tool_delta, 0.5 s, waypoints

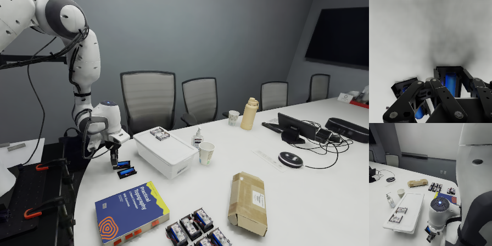R -312 645 748, -1 100 0, -29 0 96, 43. Camera 664, 4 45 89, 100 -8 0

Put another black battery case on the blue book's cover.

R495490450501500506460
